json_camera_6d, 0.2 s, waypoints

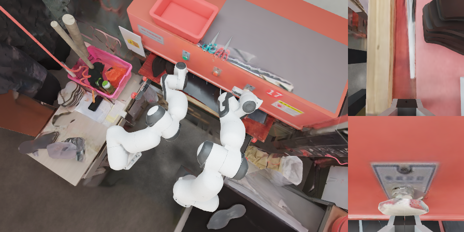R 494 -154 1154, 32 -37 87, 87 48 -11, 1. L 34 -252 1386, -4 29 96, 49 -83 28, 0. Camera 1540, 0 -23 -97
{"right": {"position": [0.494, -0.154, 1.154], "rotation": [0.381, -0.792, -0.477, 0.869, 0.483, -0.109], "gripper": 0.001}, "left": {"position": [0.034, -0.252, 1.386], "rotation": [-0.870, -0.482, 0.108, 0.492, -0.826, 0.276], "gripper": 0.000}}

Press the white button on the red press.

{"right": {"position": [0.481, -0.139, 1.140], "rotation": [0.377, -0.798, -0.470, 0.870, 0.479, -0.115], "gripper": 0.002}, "left": {"position": [0.033, -0.249, 1.407], "rotation": [-0.868, -0.483, 0.111, 0.495, -0.832, 0.250], "gripper": 0.000}}
